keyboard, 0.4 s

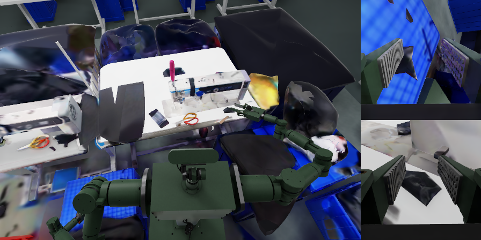R 393 1121 852, -68 37 63, 68 0 73, 41. L -561 1427 296, 35 58 74, 40 -81 44, 48. Camera 1182, 0 83 55, 100 1 0

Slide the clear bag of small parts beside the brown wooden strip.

R> d36 r25 s34 z44 L> z2
